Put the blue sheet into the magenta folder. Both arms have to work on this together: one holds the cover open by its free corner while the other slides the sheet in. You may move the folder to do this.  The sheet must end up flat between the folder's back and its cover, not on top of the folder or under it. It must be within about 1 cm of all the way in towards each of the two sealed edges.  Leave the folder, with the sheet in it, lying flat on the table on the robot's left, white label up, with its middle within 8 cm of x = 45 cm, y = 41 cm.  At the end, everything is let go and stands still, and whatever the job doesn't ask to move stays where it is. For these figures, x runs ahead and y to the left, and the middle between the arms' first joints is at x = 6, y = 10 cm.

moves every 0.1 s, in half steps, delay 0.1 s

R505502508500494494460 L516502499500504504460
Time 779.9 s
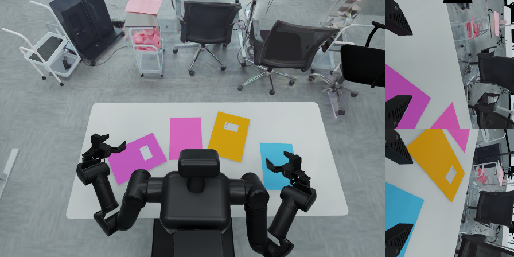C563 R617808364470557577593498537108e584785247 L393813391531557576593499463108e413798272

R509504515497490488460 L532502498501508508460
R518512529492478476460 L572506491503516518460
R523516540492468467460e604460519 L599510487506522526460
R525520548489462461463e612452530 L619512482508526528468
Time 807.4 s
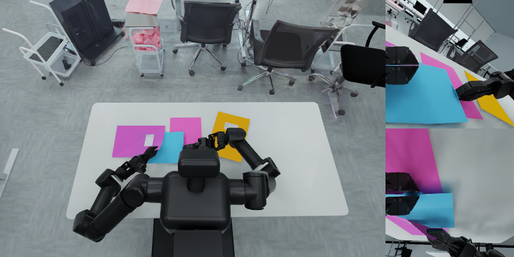C563 R486834381419559500441419500008e594791328 L448825381560525576539573445001e392774262

R423498540500500506492 L489472515466502478499
R422498538 L489472515464502478499
R422500526500500504492 L487474519464502478499
R423496519500500506492 L487476519466502478499
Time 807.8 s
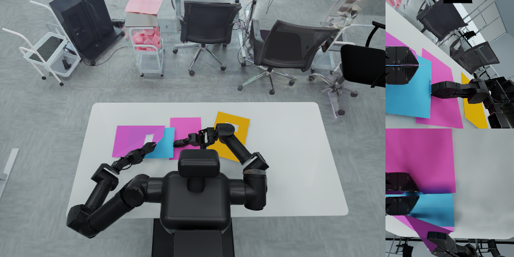C563 R471835388418557500443418500008e581791336 L446819384565533568550549429001e387770266

R435500511500500506492 L485478519467502480499
R442500508 L485478521469502480499
R456504507500498504492 L489484517477500486499e490496523
R462502507 L491494513485500491499e495500514
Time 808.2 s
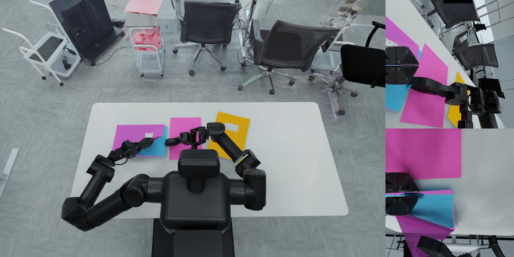C563 R458835390416554500446416500008e572791339 L443814388571537560555523420001e382766272

R478504508 L496496504494500496499
R484498505e503486518
R492498503e511488513
hold
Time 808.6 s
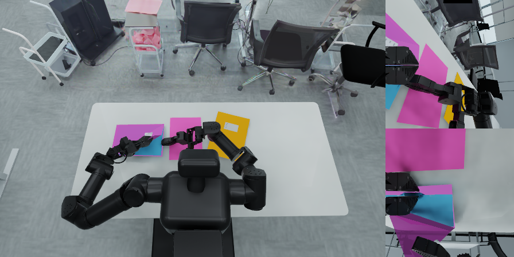C563 R453836391415553500447415500008e569789342 L442813390572538558556518419001e382766274

hold
R500496504
R500496504
hold
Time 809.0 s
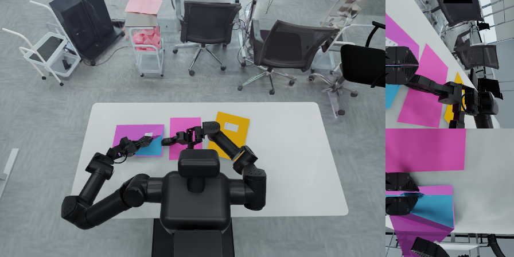C563 R453836391415553500447415499008e569788343 L442814389572538558556517419001e382766274

hold
hold
hold
hold
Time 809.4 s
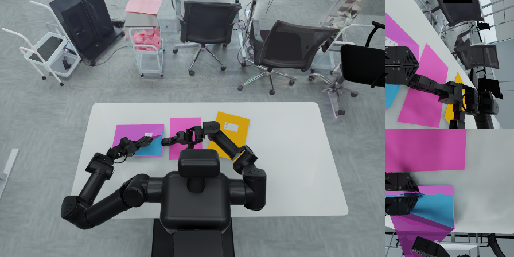C563 R453836391415553500447415499008e569788343 L442814389572538558556517419001e382766274

hold
hold
hold
hold
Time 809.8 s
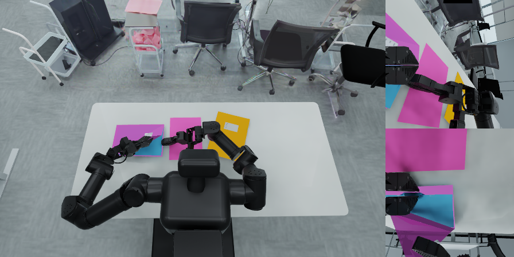C563 R453836391415553500447415499008e569788343 L442814389572538558556517419001e382766274

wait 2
R496500504
R492500507
R488498507
R486500507
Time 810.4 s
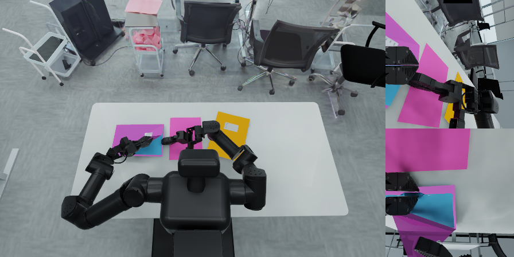C563 R453836392415553500447415500008e569787344 L442814389572538558556517419001e382766274

R490500503e499488514
R496498498e505490510
hold
hold
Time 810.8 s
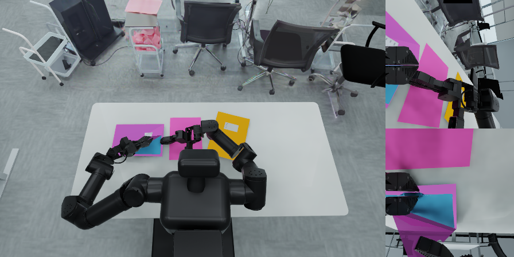C563 R452836393415553500447415500008e568786346 L442814389572538558556517419001e382766274

hold
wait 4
R500496500500500502514
R502490500500500502509
R512486499500500500507
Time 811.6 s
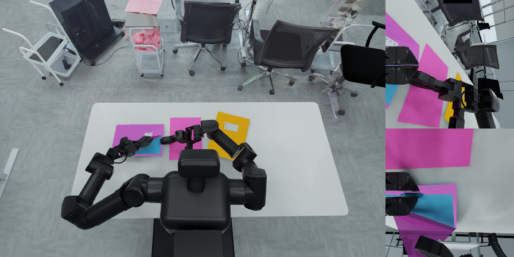C563 R452835393415553500447415499012e569786346 L442814389572538558556517419001e382766273

R520486499
R539480491e546496497 L506506496508500505499
R553472484e561496490 L509510489517500511499
R550476464 L517518479527500518499
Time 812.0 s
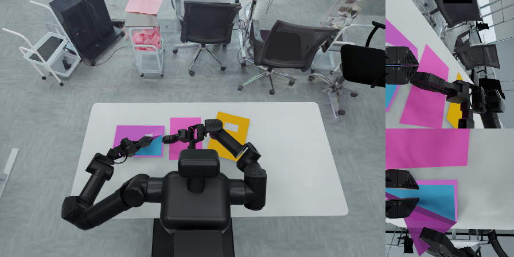C563 R457831392415552500448415500016e575786345 L442815389571538560555523420001e382766272

R532476448 L518524475538500525499
R518484449 L520530473538500525499
R512490465 L518530473538500523499
R505496484 L516534477538500525499
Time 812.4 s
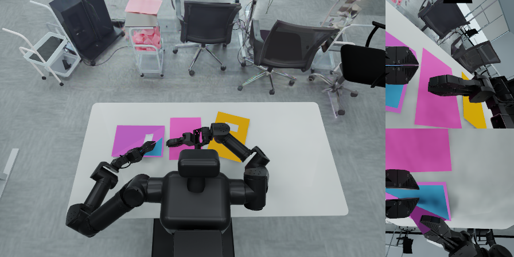C563 R464826384415553500447415499016e585788339 L446820384563532571546558433001e388771265

R502500494 L515536479538500525499
L511528487531500518499e537534481
L507522491521500513499e531528488
L502508498510500505499
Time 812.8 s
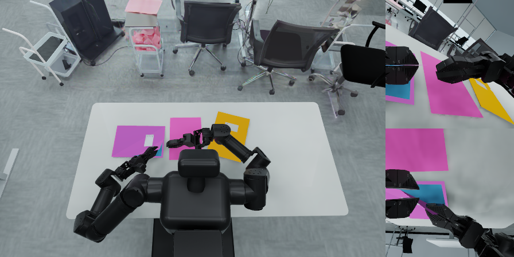C563 R464826383415553500447415499016e586788338 L448826380559526576536577447001e394776261

hold
hold
hold
hold
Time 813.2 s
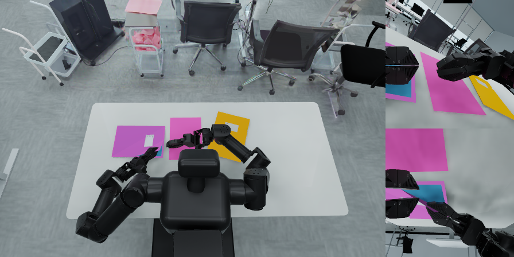C563 R464826383415553500447415499016e586788338 L449827380559524577535578449001e395777260

hold
hold
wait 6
L500502500508500505514
L500504500515500509508
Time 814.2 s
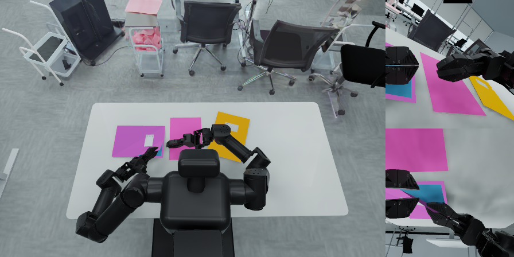C563 R464826383415553500447415499016e586788338 L449827380559523577533581451003e396778260

L500506500515498509513
L500504500515498511508
L495502486508500505506
L488496475
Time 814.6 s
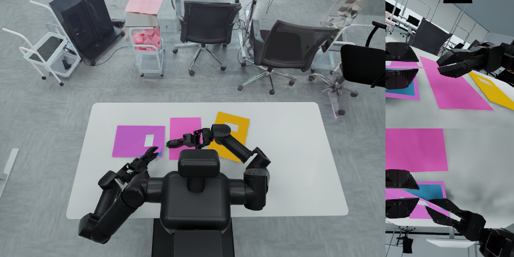C563 R464826383415553500447415499016e586788338 L449828379557519580529586459014e398778259

L470496446
L460490423
L446470424498498502512
L439450434498498502512
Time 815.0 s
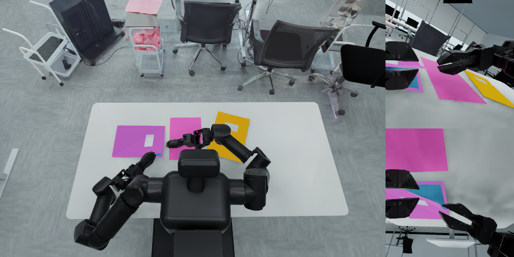C563 R464826383415553500447415499016e585788338 L442824366557519580529586459018e397770251

R488502495500500496500 L438434450500500502521
R475506490499500490500 L439430460498500502516
R448504478499500486500 L450440469498500504518
R434504475501500482500 L460452473500500504512
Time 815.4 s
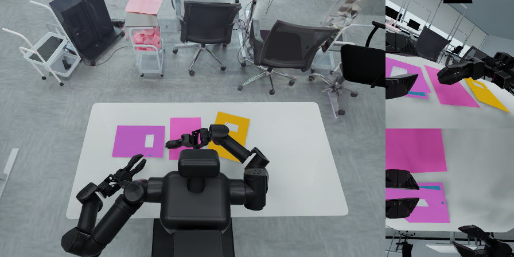C563 R460828382420560501440420501016e581789339 L430810358557519580529586459040e396758244

R430504471501498480500 L473470480500500502510
R432510473503500480500 L481482487498500502505
R451524481501500488500 L490494495
R471536486500498494500
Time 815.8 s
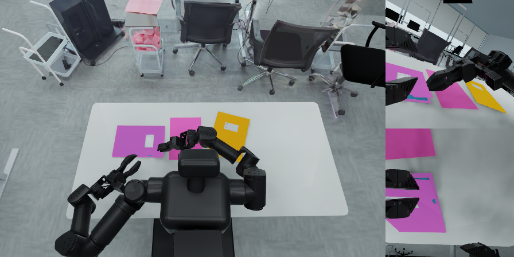C563 R449831377428569501431428501016e572790340 L426805355557519580529587459049e396753243

R492536501e497490512
R494520498e505488514
R502510502
R502506502
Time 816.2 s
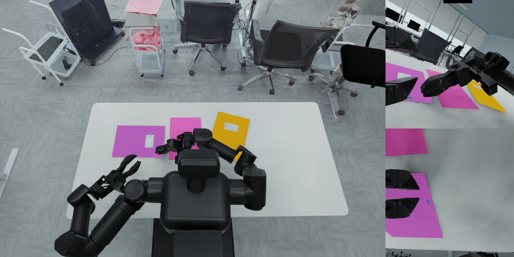C563 R447837376429571501429429501016e570789341 L426805355557519580528587459049e396753242

hold
hold
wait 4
R498476500
R500452500
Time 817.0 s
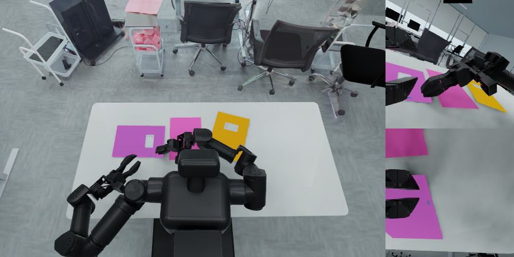C563 R447836376429571501429429501016e571789342 L426805355557520580528587459049e396753242

R526424496502500502509
R554414494502500502509
R576420491500502502518
R585428486500502502514
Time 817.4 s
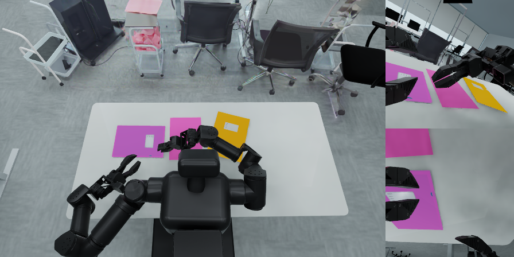C563 R456820375429570501430429500027e579787341 L426805355557520580528587459049e396753242

R587438484500500500519e579484484
R583440486502500500514
R562456492502500500513
R540472493500500500507
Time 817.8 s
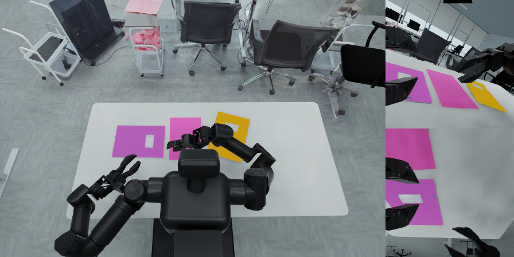C563 R470809372429570501430429500044e591785339 L426805355557520580528587459049e396753242

R520488495
R508496499
hold
hold
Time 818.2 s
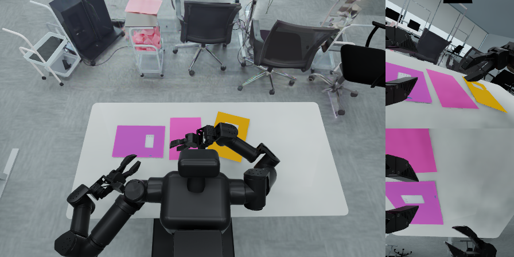C563 R474807372429570501430429500049e595784338 L426805355557520580528587459049e396753242

hold
hold
hold
hold
